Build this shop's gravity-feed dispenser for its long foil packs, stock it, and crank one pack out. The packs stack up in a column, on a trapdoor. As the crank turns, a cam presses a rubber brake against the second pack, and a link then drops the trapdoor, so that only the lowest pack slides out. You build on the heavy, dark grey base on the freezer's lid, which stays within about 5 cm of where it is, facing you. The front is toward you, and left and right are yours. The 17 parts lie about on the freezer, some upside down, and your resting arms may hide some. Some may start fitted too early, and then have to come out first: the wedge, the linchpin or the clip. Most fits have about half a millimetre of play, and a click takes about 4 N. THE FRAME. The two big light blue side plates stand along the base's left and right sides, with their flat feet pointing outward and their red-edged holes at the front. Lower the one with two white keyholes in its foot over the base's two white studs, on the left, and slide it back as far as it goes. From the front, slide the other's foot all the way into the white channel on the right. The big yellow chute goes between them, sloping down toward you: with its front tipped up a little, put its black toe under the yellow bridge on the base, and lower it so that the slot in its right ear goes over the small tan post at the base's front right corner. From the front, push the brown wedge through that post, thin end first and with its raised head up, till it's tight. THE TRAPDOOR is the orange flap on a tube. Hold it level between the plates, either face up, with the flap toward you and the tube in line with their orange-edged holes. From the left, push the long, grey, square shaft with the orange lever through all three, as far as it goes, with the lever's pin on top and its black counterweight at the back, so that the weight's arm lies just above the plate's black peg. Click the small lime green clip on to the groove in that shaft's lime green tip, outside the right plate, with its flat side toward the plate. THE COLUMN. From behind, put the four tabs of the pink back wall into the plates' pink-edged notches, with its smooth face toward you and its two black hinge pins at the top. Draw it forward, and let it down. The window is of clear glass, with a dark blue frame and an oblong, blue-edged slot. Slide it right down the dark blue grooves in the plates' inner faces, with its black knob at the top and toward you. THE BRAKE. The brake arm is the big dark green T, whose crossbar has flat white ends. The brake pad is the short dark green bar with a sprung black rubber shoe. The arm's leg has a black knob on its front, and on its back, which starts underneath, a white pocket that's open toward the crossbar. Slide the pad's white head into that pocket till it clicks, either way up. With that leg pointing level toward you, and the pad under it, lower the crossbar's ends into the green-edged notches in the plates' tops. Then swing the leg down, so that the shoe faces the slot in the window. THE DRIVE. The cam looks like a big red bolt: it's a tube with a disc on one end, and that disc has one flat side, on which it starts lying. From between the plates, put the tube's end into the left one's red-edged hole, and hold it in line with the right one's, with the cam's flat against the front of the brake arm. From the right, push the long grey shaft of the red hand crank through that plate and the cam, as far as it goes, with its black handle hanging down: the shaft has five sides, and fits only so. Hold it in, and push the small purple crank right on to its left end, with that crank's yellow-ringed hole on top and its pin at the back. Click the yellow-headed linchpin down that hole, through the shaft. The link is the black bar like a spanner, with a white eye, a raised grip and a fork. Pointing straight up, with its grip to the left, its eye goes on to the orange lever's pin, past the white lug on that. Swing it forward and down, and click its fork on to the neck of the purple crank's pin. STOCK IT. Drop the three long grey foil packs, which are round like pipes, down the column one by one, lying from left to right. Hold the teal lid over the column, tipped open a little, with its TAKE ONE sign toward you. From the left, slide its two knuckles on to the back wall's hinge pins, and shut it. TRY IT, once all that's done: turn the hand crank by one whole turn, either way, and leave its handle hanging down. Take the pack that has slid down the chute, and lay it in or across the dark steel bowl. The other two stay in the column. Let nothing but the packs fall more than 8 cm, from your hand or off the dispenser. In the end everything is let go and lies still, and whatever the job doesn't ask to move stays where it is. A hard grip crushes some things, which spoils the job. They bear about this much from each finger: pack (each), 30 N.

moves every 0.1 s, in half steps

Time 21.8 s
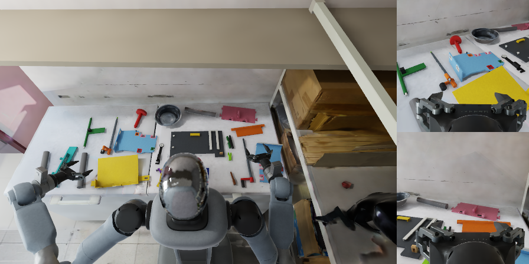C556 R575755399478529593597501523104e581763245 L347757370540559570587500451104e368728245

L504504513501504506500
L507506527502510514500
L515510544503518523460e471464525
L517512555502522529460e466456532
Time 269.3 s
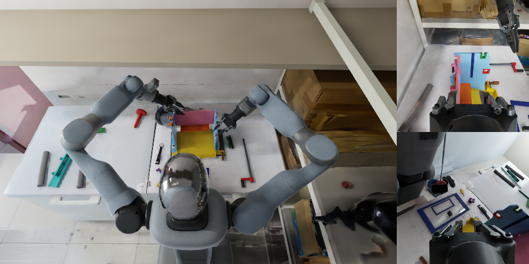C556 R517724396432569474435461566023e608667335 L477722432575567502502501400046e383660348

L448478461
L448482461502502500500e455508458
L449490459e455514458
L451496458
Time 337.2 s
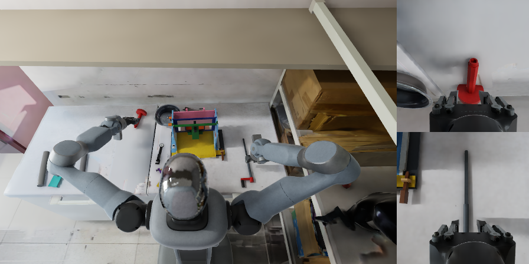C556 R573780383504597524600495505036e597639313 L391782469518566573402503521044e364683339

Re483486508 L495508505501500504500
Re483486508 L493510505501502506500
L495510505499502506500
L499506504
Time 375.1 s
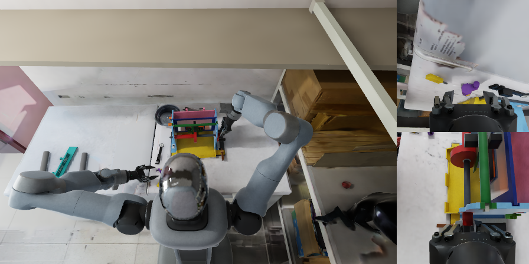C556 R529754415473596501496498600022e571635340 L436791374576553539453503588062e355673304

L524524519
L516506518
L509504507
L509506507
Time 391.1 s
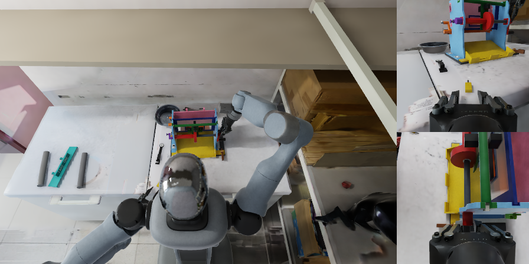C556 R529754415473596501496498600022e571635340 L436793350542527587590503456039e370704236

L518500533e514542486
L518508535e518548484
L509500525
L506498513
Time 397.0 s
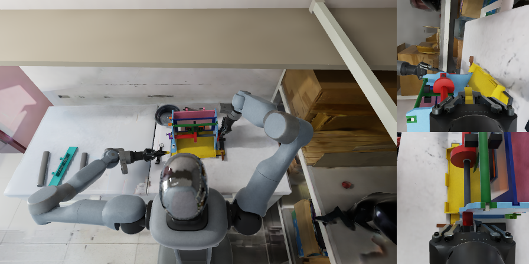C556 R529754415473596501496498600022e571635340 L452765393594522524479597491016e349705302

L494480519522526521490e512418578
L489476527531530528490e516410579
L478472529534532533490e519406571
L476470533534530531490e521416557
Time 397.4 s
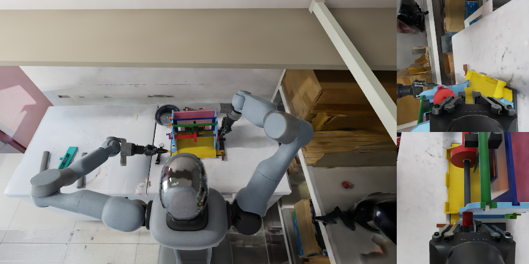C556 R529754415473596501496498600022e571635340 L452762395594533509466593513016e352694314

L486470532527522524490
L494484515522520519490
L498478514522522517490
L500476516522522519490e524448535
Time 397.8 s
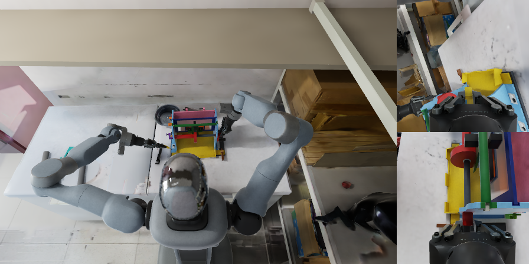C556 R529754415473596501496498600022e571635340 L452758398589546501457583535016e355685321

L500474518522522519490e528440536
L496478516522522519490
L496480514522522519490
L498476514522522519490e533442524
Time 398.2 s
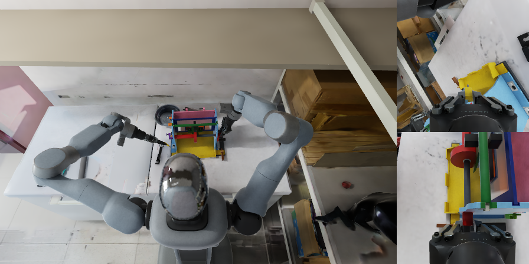C556 R529754415473596501496498600022e571635340 L452754400581559494454570555016e361675327

L500472514522522519490e541430525
L496476514520522521490
L498476514520522519490
L500474514520522519490
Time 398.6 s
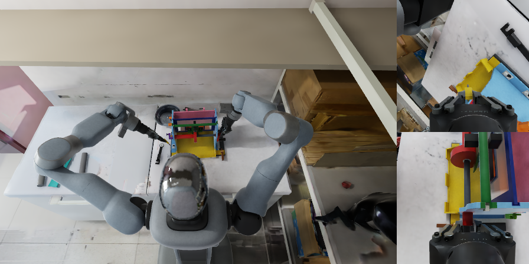C556 R529754415473596501496498600022e571635340 L452749402570571490456554572016e368663331

L502472514520524519490e553430513
L502472514522524519490e561424512
L496476514521522523490
L498476512520522521490
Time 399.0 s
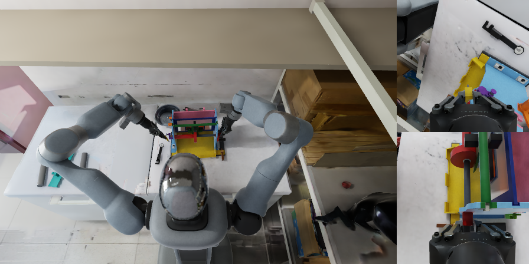C556 R529754415473596501496498600022e571635340 L452744404557582490463536586016e379650333

L504476513518524520490
L504474515520524521490e556448501
L506474517520522519490e559448497
L504478517518522520490
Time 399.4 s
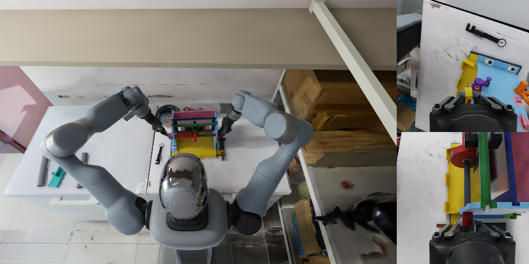C556 R529754415473596501496498600022e571635340 L454740407542590493475519595016e389641334

L506484517517524522490
L512482520520524521490
L516482518518522518490
L516488516514520516490
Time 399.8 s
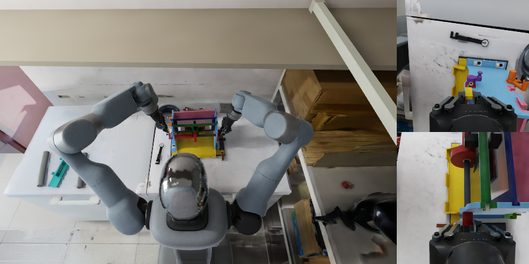C556 R529754415473596501496498600022e571635340 L456737410528596499490504599016e397636334

L515492512510516513490
L505500509505506507490
L501506506
L498510502
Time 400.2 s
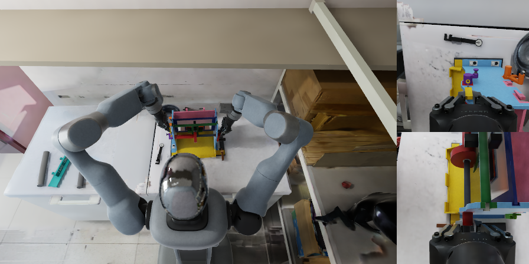C556 R529754415473596501496498600022e571635340 L458738412523597501495500600016e401634335

L498514500
L498514500
L498512500
L498506500
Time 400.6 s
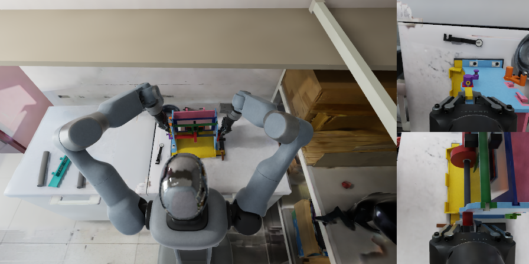C556 R529754415473596501496498600022e571635340 L458740412523597501495500600016e401635336

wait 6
L498502500
L498504502
L500508502
L500512502
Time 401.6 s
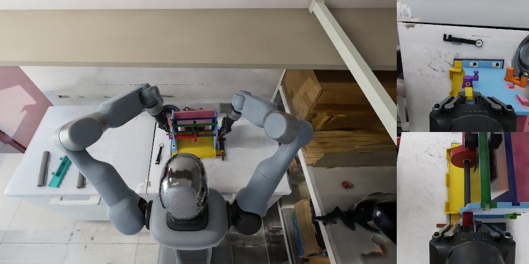C556 R529754415473596501496498600022e571635340 L458741412523597501495500600016e401636337

L500512500
L500512498
L500512498
L498512500
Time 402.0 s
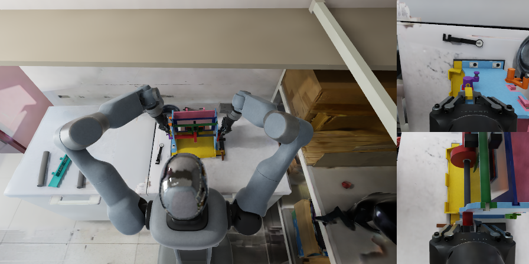C556 R529754415473596501496498600022e571635340 L458744412524597501495500600016e400636337

L498512500
L498512500
L498512500
L498510500
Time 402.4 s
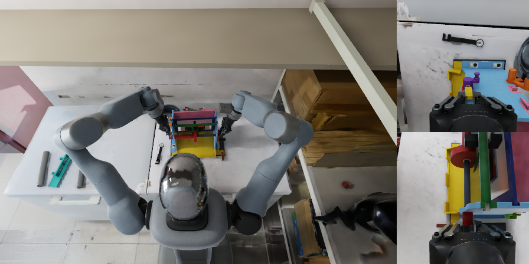C556 R529754415473596501496498600022e571635340 L458745412524597501495500600016e400637338

L498510500
L498508500
L498508500
L498508500
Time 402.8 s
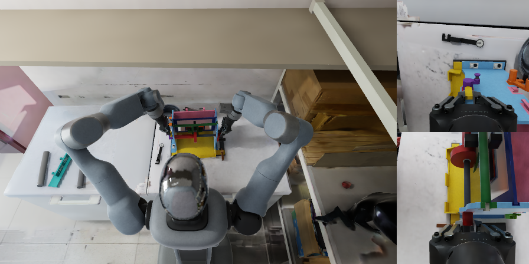C556 R529754415473596501496498600022e571635340 L458747412524597501495500600016e400637339

L498506500
hold
hold
hold
L498504500
L500506500
L500508500
L498510500
L500500500
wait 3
L500502500500500500514
L500502500500500500512
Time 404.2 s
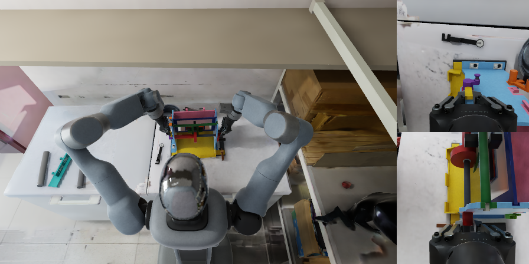C556 R529754415473596501496498600022e571635340 L458747412524597501495500600017e400637339

L500502500500500500509
hold
hold
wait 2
L498488500
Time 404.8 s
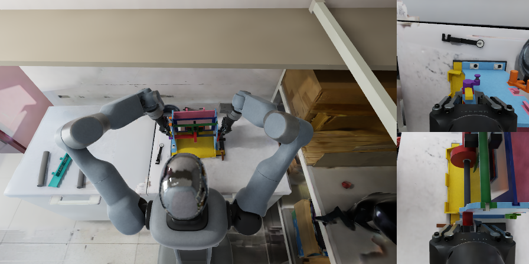C556 R529754415473596501496498600022e571635340 L458748412524597501495500600026e400637339

L496478499
L492464503
L489454505
L487448504
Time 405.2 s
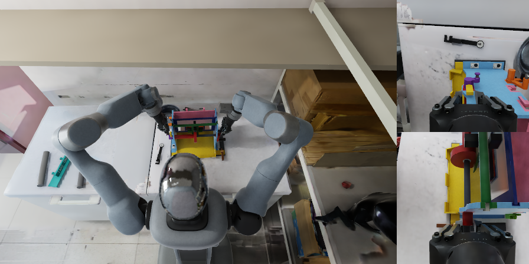C556 R529754415473596501496498600022e571635340 L456741411524597500495501600026e399636336

L487448504
L477482507505494495500
L466514510507488489500
L455540502508482485512
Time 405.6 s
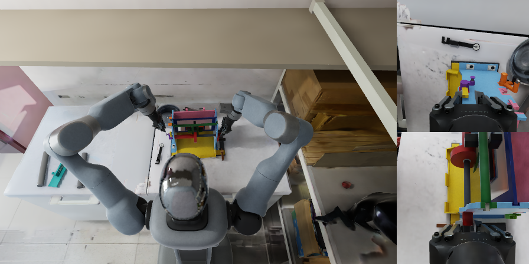C556 R529754415473596501496498600022e571635340 L451739413528596507489496599028e393637331

L455546502512480481512
L470532496508486487509e433536471
L477536493508486487500e433544471
L473546503514480482500
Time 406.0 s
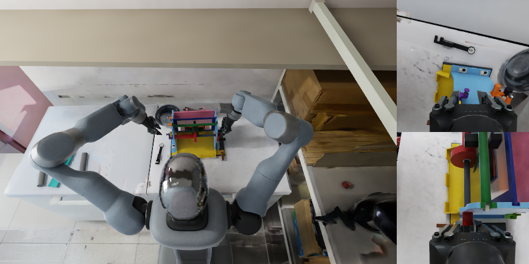C556 R529754415473596501496498600022e571635340 L443747415537591520475489596038e378646325

L470562494513476479500
L481560494513476479500
L491556491513478479500
L493556491513476479500
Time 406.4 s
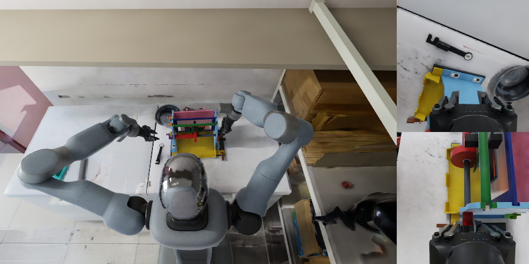C556 R529754415473596501496498600022e571635340 L438759416544581537455484588038e363660316

L500554488513476479500
L504552486512476481500
L506548485512474481500e455594456
L506548481512474481500e460600453
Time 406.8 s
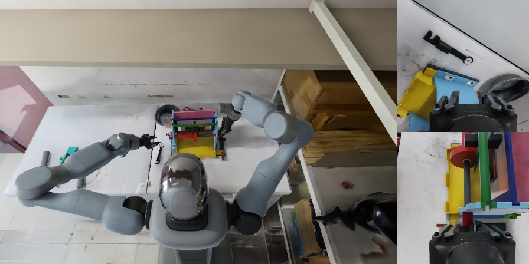C556 R529754415473596501496498600022e571635340 L437769415545570555437482575038e354678307

L505546476510474481500
L507540477510474483500
L505534474510472483500
L506532470508472483500
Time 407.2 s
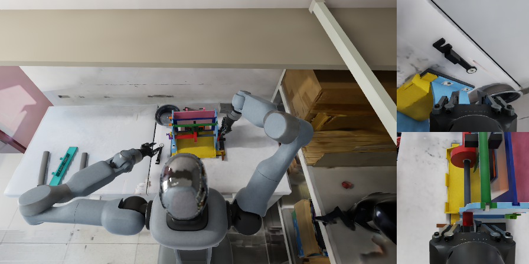C556 R529754415473596501496498600022e571635340 L436777411539560570420484558038e349696297

L506524469508472483500
L502518468508472485500e512642407
L499520458504470486500e519674381
L502514456504470484500e527690364
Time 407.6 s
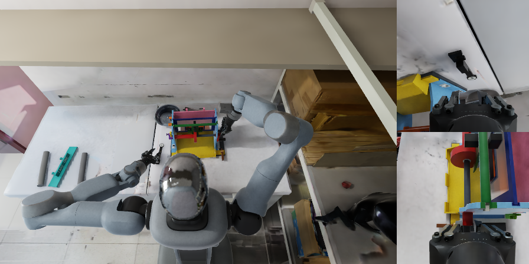C556 R529754415473596501496498600022e571635340 L434780405527551581408490537038e349704292

L503516448502472486500e537696347
L500518450499474490500e546706330
L477512461499472492500e549634369
L492510469499482492500
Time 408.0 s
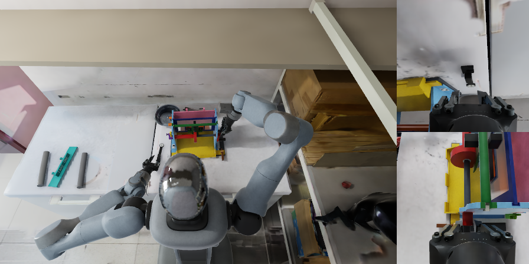C556 R529754415473596501496498600022e571635340 L433783397516549586402496521038e355729272

L499508478499488496500
L501514476497490496500
L500508484499492496500e522530467
L500508486499494496500e525532463
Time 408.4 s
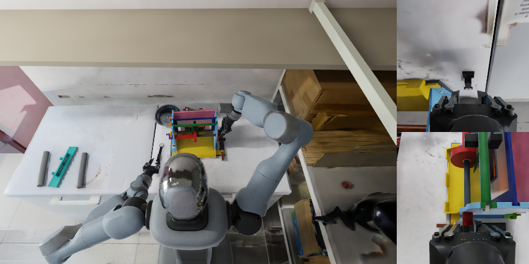C556 R529754415473596501496498600022e571635340 L433785393511550586401499514038e359734267

L500508488498494498500
L499506490500494498500
L502506488498494498500
L500506488e524524469
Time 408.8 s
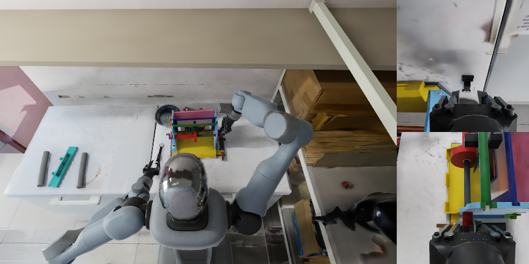C556 R529754415473596501496498600022e571635340 L432786391508550586400500509038e361737263

L503502494e521520474
hold
hold
hold
L503514527
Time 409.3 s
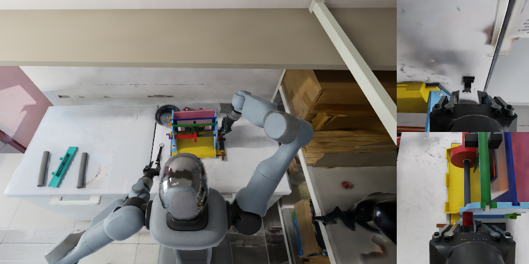C556 R529754415473596501496498600022e571635340 L433787391508551586400500509038e365741260

L504526551502498498500
L500524544e537566507
L500522534e543562495
L502522534
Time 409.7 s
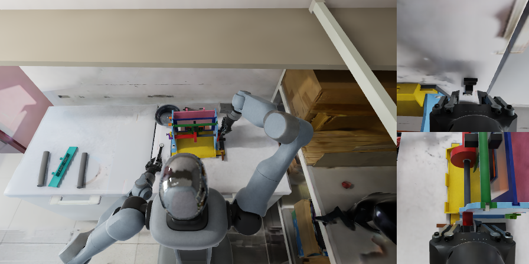C556 R529754415473596501496498600022e571635340 L434791399508550586400501509038e371752263

L499514522
L498510512e530530490
L501510510e536534484
L497508508
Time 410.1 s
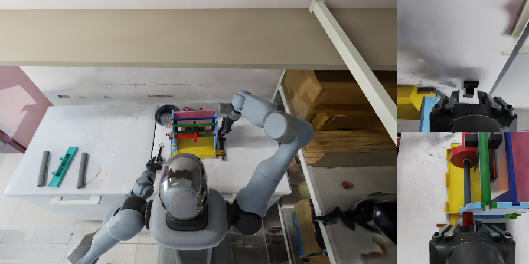C556 R529754415473596501496498600022e571635340 L434793402508550586400501509038e376758262

L498502504
L498500502500500500463
L498500502500500500463
L498502502500500500474
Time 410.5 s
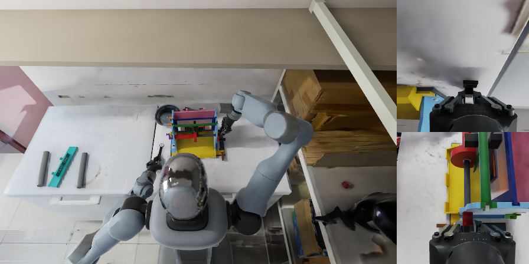C556 R529754415473596501496498600022e571635340 L434793402508550586400501509016e376758262

L500502500498500500485
L500502500498500500485
L500502500500500500485
L500498500
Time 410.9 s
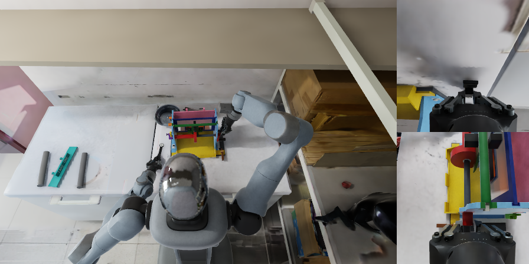C556 R529754415473596501496498600022e571635340 L434793402508550586400501508016e376759263

L498494500
L500482498
L502470500e513510496
L502462502e510510499
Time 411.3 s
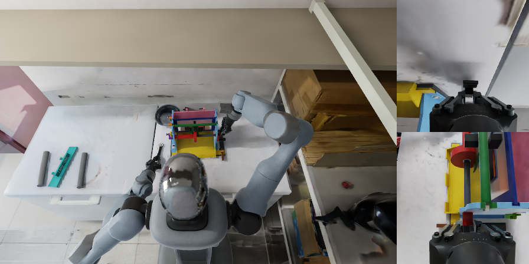C556 R529754415473596501496498600022e571635340 L434790402508551586400501508016e377759262

L502460502
L502472502
L502486502
L502494500
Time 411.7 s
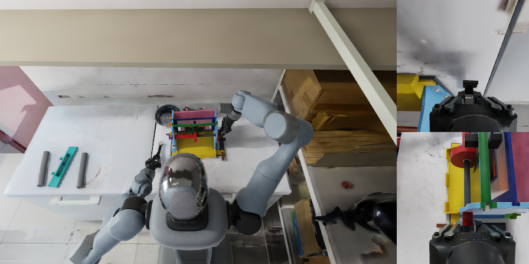C556 R529754415473596501496498600022e571635340 L434787402508550586400501508016e377760262

L502494500
L502494500
L500496502
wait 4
L481488510501498496490
L463476520501496490490
L436462528498492484490
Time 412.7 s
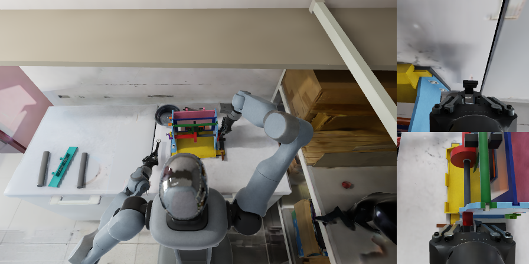C556 R529754415473596501496498600022e571635340 L429782405510550586401508507016e376758263

L419454532497492479490e454452512
L411446531495490479490e439438521
L414452523488488480490
L427454517484488482490
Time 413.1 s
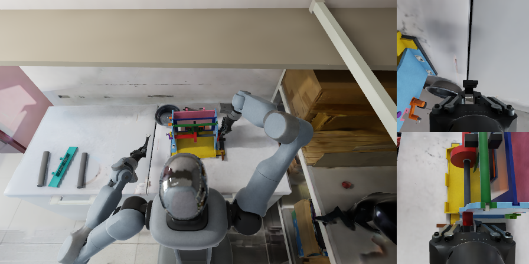C556 R529754415473596501496498600022e571635340 L414773410513555583403525499016e368750266

L435450518486488482490e454446532
L441448519484486482490e435416538
L442460513480486483490
L452458516482484484490
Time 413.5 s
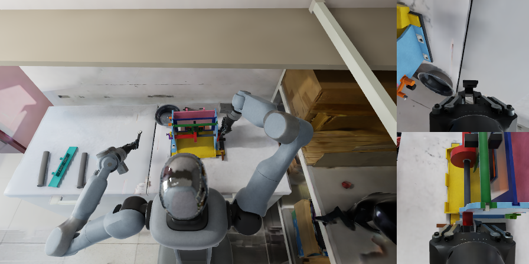C556 R529754415473596501496498600022e571635340 L404763412515564576409538486016e359739274

L455458521480482483490e452408546
L465454524480482483490e449384550
L465460522478482485490
L475464523476480485490
